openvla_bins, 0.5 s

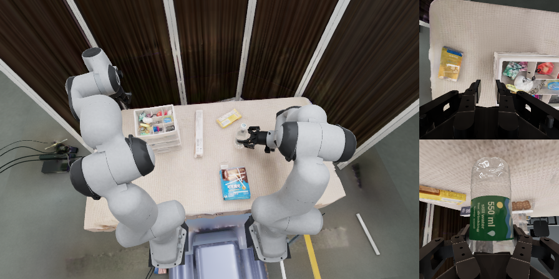R 178 -18 1277, -85 -8 52, -35 82 -45, 58. L -424 -162 1122, 2 48 88, 98 -17 7, 24. Camera 1226, -2 -48 -88

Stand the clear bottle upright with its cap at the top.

128 127 128 127 128 128 254 128 128 128 128 128 128 71
